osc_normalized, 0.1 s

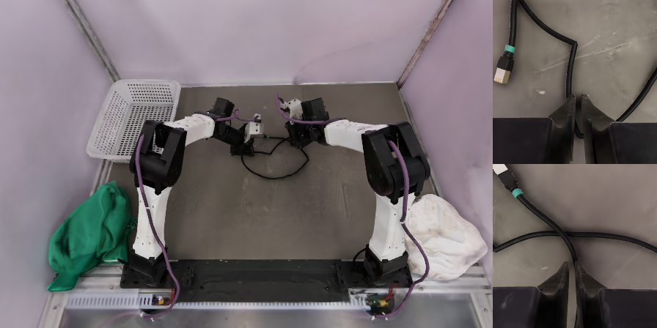R 449 -119 26, 51 38 -77, 57 -82 -2, 6. L 410 28 19, -3 -78 -62, -100 3 1, 6. Camera -112 20 855, 49 3 -87, 0 -100 -3

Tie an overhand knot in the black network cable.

[0.000, 0.000, 0.000, 0.002, 0.008, 0.003, 1.00, 0.000, 0.000, 0.000, 0.000, 0.000, 0.000, 1.00]
